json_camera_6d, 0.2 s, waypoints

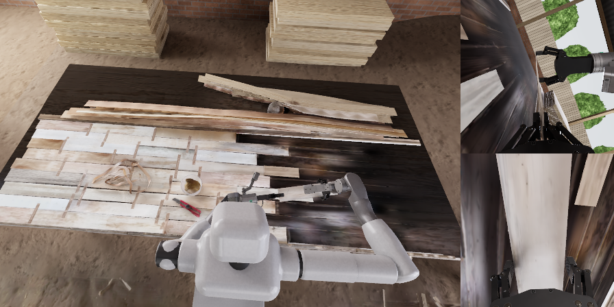R 469 190 1211, -7 23 97, -12 -97 22, 72. L 270 215 1201, 99 -11 9, 7 -23 -97, 3. Camera 1256, 2 -51 -86
{"right": {"position": [0.469, 0.190, 1.211], "rotation": [-0.990, 0.104, -0.093, -0.122, -0.968, 0.217], "gripper": 0.072}, "left": {"position": [0.270, 0.215, 1.201], "rotation": [-0.126, -0.968, 0.216, 0.068, -0.226, -0.972], "gripper": 0.003}}

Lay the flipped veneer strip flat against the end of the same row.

{"right": {"position": [0.470, 0.186, 1.192], "rotation": [-0.990, 0.104, -0.095, -0.123, -0.968, 0.217], "gripper": 0.072}, "left": {"position": [0.270, 0.215, 1.201], "rotation": [-0.127, -0.968, 0.215, 0.068, -0.225, -0.972], "gripper": 0.000}}
